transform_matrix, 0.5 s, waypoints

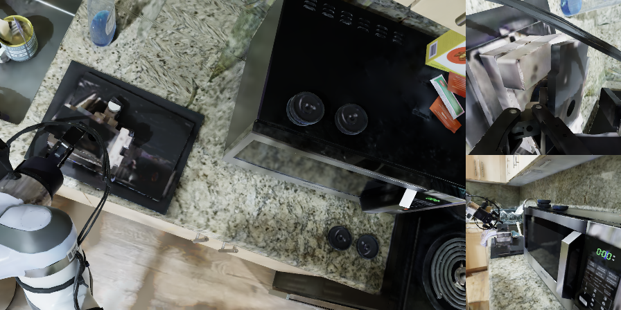R 681 302 134, 73 -38 -57, 39 -46 80, 57. Camera 452 208 1006, 21 -25 -95, -5 -97 24
matrix: 0.564 0.391 0.728 0.681 0.804 -0.460 -0.376 0.302 0.187 0.797 -0.574 0.134; gripper: 0.057

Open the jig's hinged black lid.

matrix: 0.631 -0.223 0.743 0.646 0.107 -0.924 -0.368 0.241 0.768 0.312 -0.559 0.186
